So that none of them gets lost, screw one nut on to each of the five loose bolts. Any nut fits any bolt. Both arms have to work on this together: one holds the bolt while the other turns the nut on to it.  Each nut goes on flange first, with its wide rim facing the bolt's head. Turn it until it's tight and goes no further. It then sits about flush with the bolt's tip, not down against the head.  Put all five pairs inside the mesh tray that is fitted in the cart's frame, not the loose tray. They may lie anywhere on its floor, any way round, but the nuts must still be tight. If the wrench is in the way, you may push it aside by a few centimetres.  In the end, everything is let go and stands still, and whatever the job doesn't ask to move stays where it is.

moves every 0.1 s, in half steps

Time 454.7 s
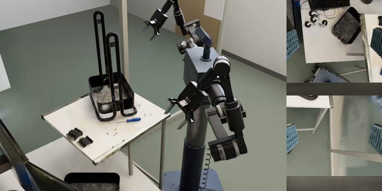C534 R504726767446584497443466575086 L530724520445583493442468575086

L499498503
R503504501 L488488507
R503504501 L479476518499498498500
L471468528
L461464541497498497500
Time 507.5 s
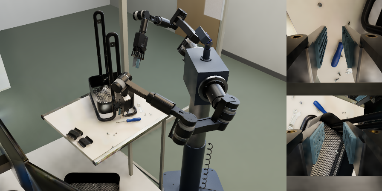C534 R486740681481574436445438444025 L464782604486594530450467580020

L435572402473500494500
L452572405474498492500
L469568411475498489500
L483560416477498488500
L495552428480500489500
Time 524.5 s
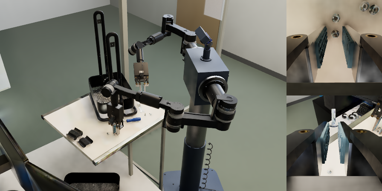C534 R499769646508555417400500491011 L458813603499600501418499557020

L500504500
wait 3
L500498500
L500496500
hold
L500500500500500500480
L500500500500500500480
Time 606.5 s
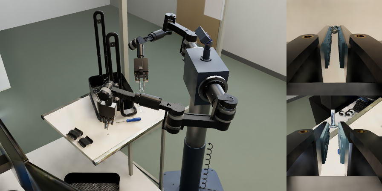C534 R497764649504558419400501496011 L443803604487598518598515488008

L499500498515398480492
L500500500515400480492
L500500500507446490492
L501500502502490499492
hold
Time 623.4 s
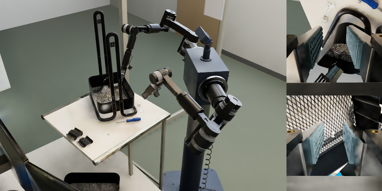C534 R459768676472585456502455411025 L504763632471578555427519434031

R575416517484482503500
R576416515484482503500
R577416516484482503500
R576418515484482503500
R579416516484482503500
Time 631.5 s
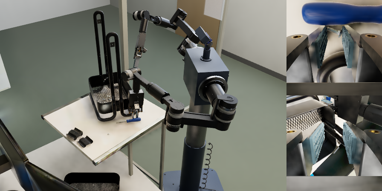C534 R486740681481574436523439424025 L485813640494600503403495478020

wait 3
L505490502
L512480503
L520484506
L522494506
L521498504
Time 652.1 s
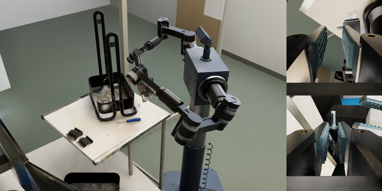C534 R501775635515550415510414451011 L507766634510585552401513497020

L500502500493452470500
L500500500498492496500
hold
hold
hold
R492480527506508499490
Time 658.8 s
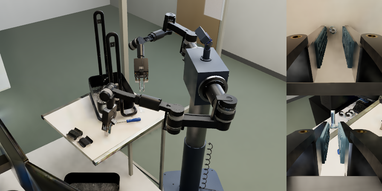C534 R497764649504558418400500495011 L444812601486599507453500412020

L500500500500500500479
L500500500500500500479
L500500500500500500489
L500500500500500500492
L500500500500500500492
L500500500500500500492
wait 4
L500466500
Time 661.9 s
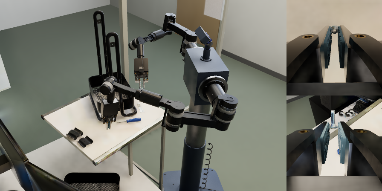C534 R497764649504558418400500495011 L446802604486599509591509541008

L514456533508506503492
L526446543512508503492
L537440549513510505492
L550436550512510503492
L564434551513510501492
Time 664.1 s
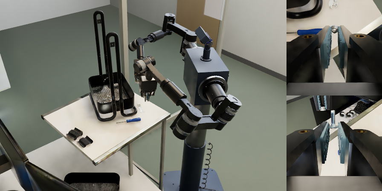C534 R498767646507556417400500492011 L504769630494593535599499517008

R533568431484480494490
R533558440489486494490
R517526473496496495490
R504506494
hold
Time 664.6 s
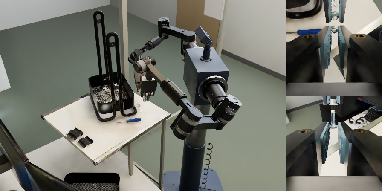C534 R503776637515550415401503484011 L504769630494593535599499517008

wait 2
L499500503
L500498504
L500498504
L497498503
L498500505
L498500505
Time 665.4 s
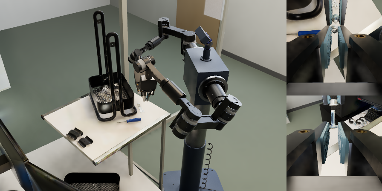C534 R503776637515550415401503484011 L504768631494593535599500517008

L498498505
L498498505
L500500504
L500500504
L498498505
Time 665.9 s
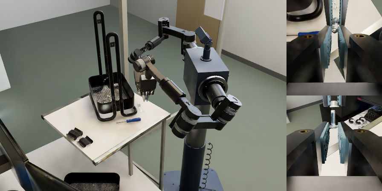C534 R503776637515550415401503484011 L504768632494593535599500517008

L497498503
L499502503
L499504503
L499504503
L501502502
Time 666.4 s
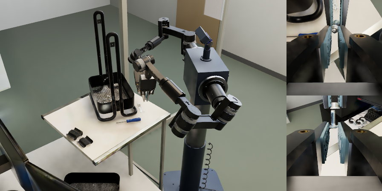C534 R503776637515550415401503484011 L503768633494593535599500517008

L499502503
L499504503
L502506504
L499504503
L499504503
L499504503
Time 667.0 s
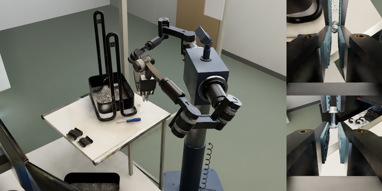C534 R503776637515550415401502484011 L503769633494593535599499517008

L500500500
L500500500
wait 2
L498500501499514507492
L497500499496528517492
L497500499497532519492
L497500499497532519492
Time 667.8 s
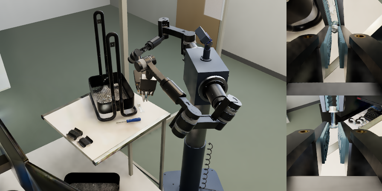C534 R502776638515550415401503485011 L503769633492593535600509500008

L497500499495532519492
L498500501495532519492
L496500502496532517492
L496500500496532517492
L498500501497532519492
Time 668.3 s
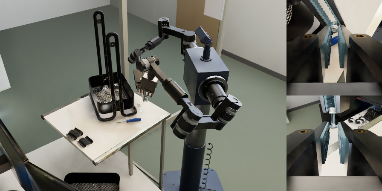C534 R502776638515550415401503485011 L502769634486593535591526468008

L498498501497530519492
L498498501497530519492
L498500501497532519492
L498500501496532517492
L498500501496532517492
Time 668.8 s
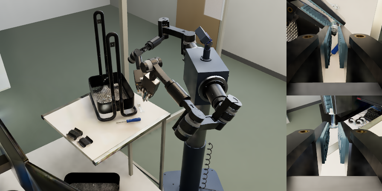C534 R502776637515550415401503485011 L502769634481590538569540439008

L498500501497532519492
L498498501497532519492
L499498503497532519492
L499500503496530517492
L498502501496530517492
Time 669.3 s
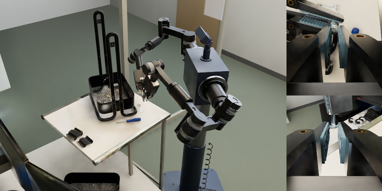C534 R502776637515550415401503485011 L501769635478588542539547421008

L498500501497532519492
L499500503497532519492
L499498503497530519492
L499498503497532519492
L499500503496532517492
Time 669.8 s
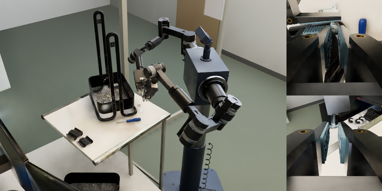C534 R502776638515550415401503485011 L501769635476585547503549413008

L501500502496530517492
L501500502497532519492
L498498501499532518492
L500498500496532517492
L501500502496530517492
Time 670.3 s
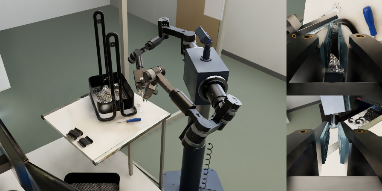C534 R502776637515550415401503485011 L501769636477583551470544415008

L501500502496530517492
L501500502497532519492
L501500502497532519492
L501500502496532517492
L501498502496532517492
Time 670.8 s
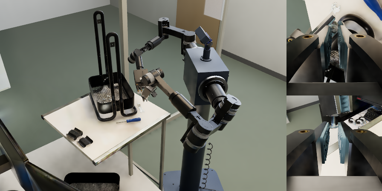C534 R502776637515550415401503485011 L501769636479580556435531430008

L501500502498530516492
L501500502498530516492
L501500502497532519492
L503500501497532519492
L503500501496532517492
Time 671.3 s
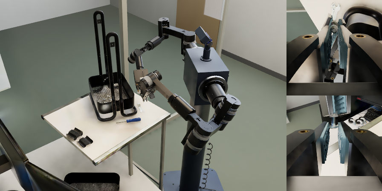C534 R502776637515550415401502485011 L502768637483579559413516454008

L503500501496532517492
L501500502496530517492
L501500502496530517492
L501500502496532517492
L503500501496532517492
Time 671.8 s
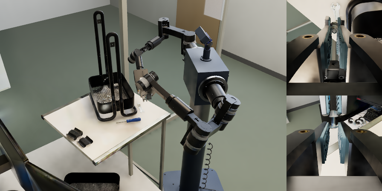C534 R502776637514550415401502485011 L502768637488578561402499483008

L503500501497532519492
L503500501497532519492
L503502501496532517492
L501504502496532517492
L503502503496532517492
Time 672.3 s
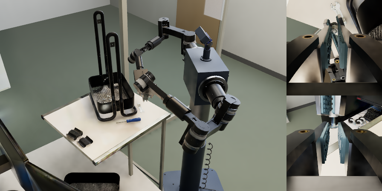C534 R502776638515550415401502484011 L503769637494579561403481514008

L503500501496532517492
L503500501496532517492
L503502501497532519492
L502502499497532519493
L500500500500500500493
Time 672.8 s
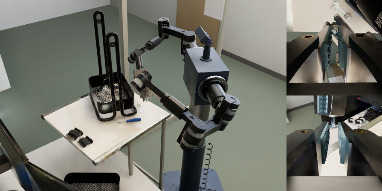C534 R502776638515550415401502484011 L504769637498580561413469538008

L500500500500500500493
L499498498499510507493
hold
hold
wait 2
L500500500500502500514
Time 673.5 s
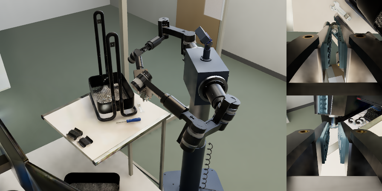C534 R502776637515550415401502484011 L504769637499580560414468540008

L500500500500502500514
L500500500500500500513
hold
hold
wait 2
L501476482
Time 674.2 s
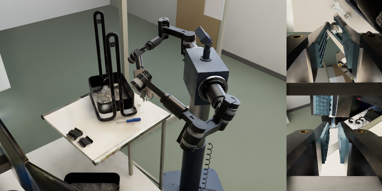C534 R502776637515550415401502484011 L504768637499580560415468541020

L502452464
L502432455
L506422454
L504454474
L499490494
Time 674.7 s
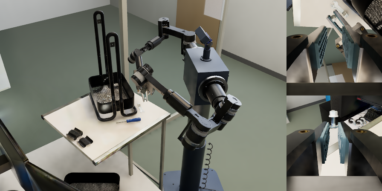C534 R502776637515550415401502484011 L504754628499580561414468540020

hold
hold
R487472536507510501490
R474444570515520500490
R468432582516522502490
R467430584516522502490
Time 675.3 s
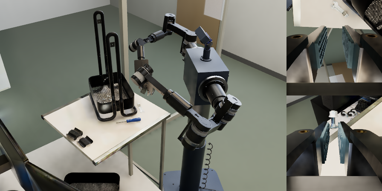C534 R498765651504558419400505498011 L504754628499580561414468540020

R466432583516524502490
R466430583517524504490
R466430583516524502490
R469430584516524502490
R469430584518522501490
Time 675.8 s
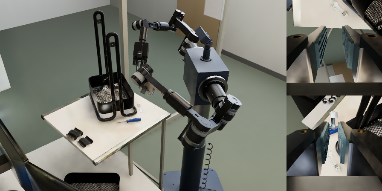C534 R490747673487570430402503522011 L504754628499580561414468540020

R468430582518522501490
R483458547517478534490
R497488508519432564490
R500500500518424566490
R498500501518422566490
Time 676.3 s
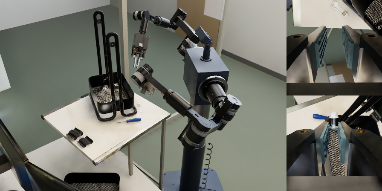C534 R486740681481574435412458478011 L504754628499580561414468540020

R500500500520422565490
R500500500519424568490
R500500500510458537490
R501500502502494505490
hold
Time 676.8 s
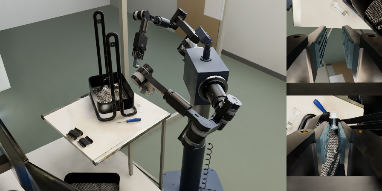C534 R486740681481574435448437443011 L504754628499580561414468540020

hold
R488508499503498501490
R463528495509498505490
R433556488516496511490
R411582480524492514490
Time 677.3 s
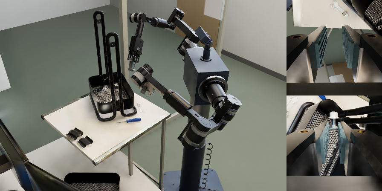C534 R476748680478578442453439436011 L504754628499580561414468540020

R398604473529488516490
R396620463532484519490
R404632455533480520490
R421632450532478519490
R437622451529478516490
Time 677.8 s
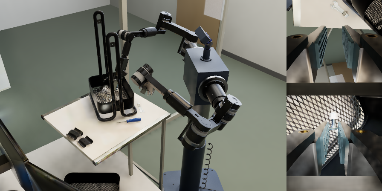C534 R450780670471588462475455414011 L504754628499580561414468540020

R455608452524478516490
R472584460518484512490
R488550473511490506490
R498518490504496500490
hold
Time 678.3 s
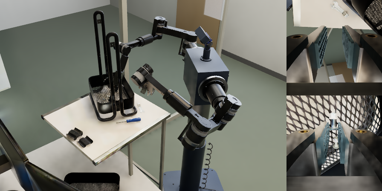C534 R444794663468590469488464408011 L504754628499580561414468540020

hold
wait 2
R500500500500500500516
R500500500500500500516
R500500500500500500515
R500500500500500500506
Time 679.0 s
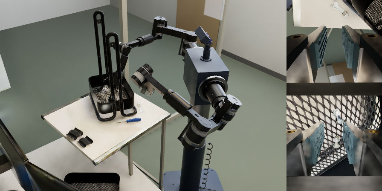C534 R444794663468590469487464408025 L504754628499580561414468540020

hold
hold
hold
R514458507
R531412515
R530404524501500502540
